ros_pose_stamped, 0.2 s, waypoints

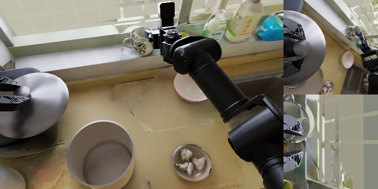R 835 -161 239, 89 -1 -45, -1 -100 0, 33. L 509 264 375, 29 -66 -70, -91 -41 1, 36. Camera 173 21 821, 52 -10 -85, -19 -98 0
right_pose: {position: {x: 0.8345, y: -0.1613, z: 0.2387}, orientation: {x: 0.853, y: -0.004, z: 0.522, w: 0.001}}
right_gripper: {position: 0.0330}
left_pose: {position: {x: 0.5090, y: 0.2635, z: 0.3753}, orientation: {x: 0.774, y: -0.499, z: 0.326, w: 0.214}}
left_gripper: {position: 0.0357}

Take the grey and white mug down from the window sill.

right_pose: {position: {x: 0.8354, y: -0.1591, z: 0.2345}, orientation: {x: 0.853, y: -0.002, z: 0.521, w: 0.001}}
right_gripper: {position: 0.0328}
left_gripper: {position: 0.0231}
